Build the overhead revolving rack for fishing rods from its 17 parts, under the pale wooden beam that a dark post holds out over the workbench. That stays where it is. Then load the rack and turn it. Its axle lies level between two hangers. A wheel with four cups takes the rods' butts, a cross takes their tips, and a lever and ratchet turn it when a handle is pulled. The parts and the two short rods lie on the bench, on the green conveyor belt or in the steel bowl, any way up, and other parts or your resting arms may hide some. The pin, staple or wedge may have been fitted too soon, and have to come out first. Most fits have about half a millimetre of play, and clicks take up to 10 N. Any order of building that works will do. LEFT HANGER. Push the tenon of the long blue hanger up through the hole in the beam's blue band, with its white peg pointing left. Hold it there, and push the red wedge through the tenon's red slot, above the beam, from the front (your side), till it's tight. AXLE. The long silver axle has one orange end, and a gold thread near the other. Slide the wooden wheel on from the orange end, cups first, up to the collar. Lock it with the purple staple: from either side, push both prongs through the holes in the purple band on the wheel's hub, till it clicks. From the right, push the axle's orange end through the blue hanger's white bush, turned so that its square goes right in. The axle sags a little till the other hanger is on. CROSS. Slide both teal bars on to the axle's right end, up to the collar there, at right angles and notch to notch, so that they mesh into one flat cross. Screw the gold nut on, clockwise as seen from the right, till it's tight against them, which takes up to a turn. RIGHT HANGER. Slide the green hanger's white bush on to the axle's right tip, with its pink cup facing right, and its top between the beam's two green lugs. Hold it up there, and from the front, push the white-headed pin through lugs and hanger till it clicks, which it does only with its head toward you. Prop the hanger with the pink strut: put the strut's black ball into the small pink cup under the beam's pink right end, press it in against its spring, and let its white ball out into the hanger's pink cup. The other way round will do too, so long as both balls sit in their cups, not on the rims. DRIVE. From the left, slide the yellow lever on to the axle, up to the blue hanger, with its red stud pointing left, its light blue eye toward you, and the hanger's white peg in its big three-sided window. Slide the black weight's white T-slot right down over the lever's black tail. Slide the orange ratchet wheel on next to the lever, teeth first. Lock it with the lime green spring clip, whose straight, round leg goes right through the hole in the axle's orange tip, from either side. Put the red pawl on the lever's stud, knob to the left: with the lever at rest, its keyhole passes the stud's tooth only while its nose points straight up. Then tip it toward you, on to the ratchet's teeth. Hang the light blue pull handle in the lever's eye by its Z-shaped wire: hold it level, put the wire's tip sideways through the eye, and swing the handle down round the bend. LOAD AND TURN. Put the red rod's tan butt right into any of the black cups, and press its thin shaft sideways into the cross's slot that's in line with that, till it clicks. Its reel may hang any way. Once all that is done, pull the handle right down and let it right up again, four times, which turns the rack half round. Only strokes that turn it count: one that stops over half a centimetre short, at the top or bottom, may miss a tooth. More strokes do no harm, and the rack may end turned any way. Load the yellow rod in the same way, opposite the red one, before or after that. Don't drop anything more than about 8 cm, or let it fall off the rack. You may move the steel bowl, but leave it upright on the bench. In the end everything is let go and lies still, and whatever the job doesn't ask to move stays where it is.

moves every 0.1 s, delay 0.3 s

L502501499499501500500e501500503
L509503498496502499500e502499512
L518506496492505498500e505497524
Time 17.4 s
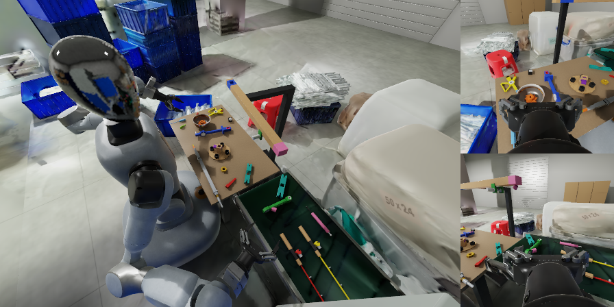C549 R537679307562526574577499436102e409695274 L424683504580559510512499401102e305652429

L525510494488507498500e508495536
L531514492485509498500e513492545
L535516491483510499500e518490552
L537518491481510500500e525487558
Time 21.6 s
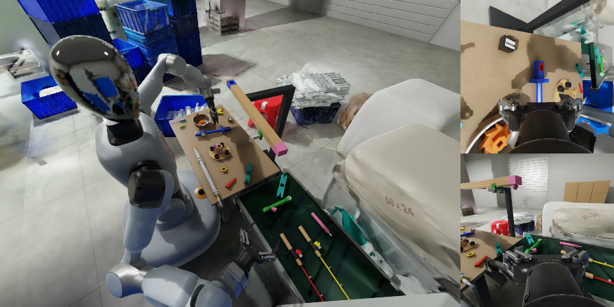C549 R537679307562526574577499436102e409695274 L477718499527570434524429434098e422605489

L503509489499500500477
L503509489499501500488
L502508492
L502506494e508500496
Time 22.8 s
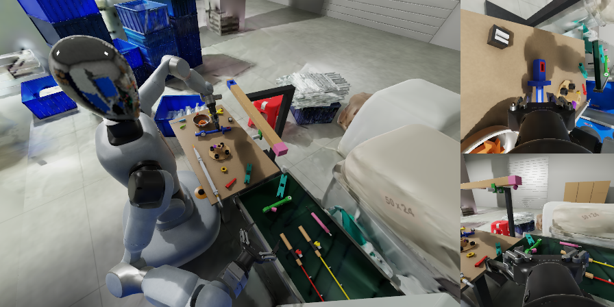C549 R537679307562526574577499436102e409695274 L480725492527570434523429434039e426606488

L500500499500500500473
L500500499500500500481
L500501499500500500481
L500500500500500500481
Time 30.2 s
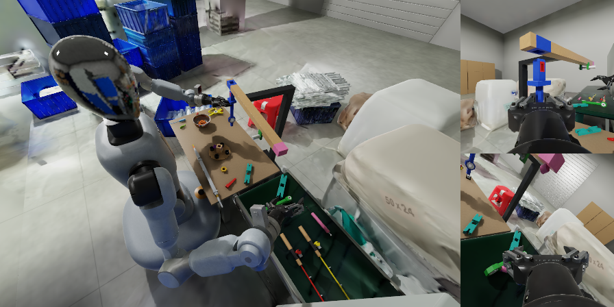C549 R565673339559538571573438472102e450702279 L505664486591492459458499409020e359627495

R519502522474487488500e541443465
R518507512473488489500e535439468
R518511500474491490500e527439472
R516511492478494492500e518444477
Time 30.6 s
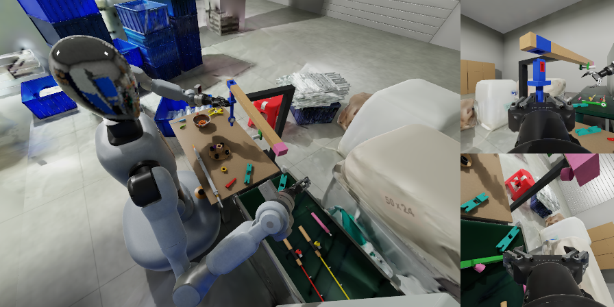C549 R572669352554549568563423505102e467687266 L505664486591492459458499409020e359627495

R514511486481496494500e512451483
R512509485485497496500e507463488
R508505489491498498500e504477493
R504502495497499499500e501491497
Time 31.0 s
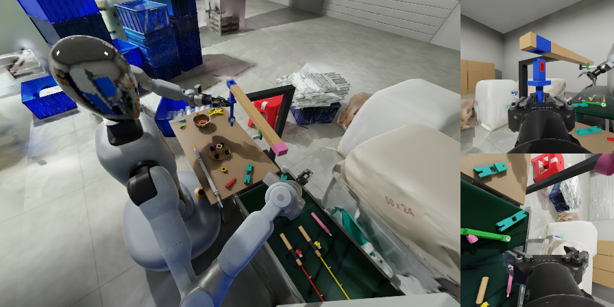C549 R580673352554564554548423543102e479662254 L505664486591492459458499409020e359627495

R501500498
hold
hold
hold
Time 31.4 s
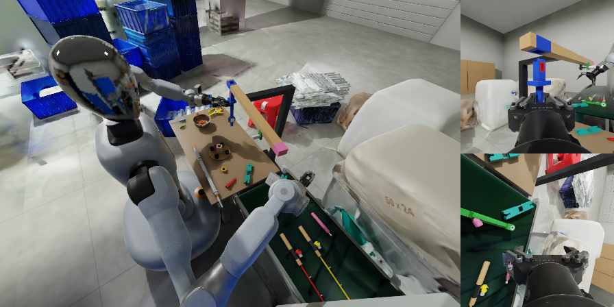C549 R582674349555568548544427552102e481653251 L505664486591492459458499409020e359627495

hold
R500500498499500499500e500497499
R497501493495499498500e498490495
R493502486488497496500e496480491
R489503482483495495500e494469489
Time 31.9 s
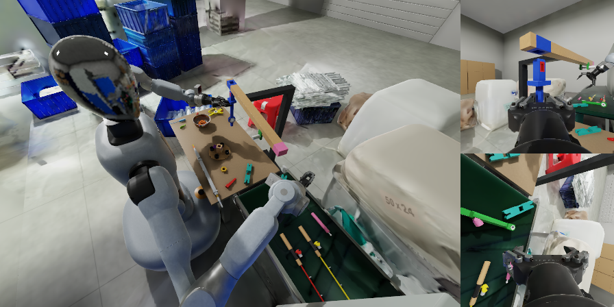C549 R582674349555568548544427552102e480652250 L505664486591492459458499409020e359627495

R484503482478492494500e495459489
R480504487474489492500e498451492
R475506497471485492500e503445497
R469511509468480493500e512441506
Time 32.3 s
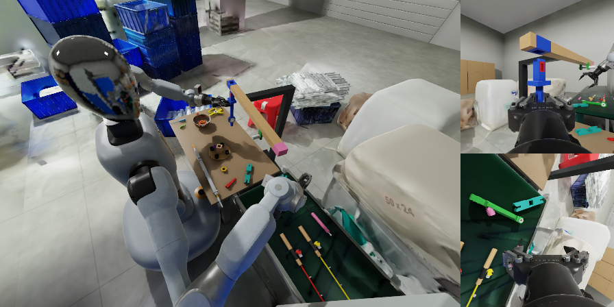C549 R580675343557572538537436567102e479643247 L505664486591492459458499409020e359627495

R464515521467475494500e520440516
R458520532468472495500e527444525
R450528543470469496500e535452535
R441536549472466498500e540463543
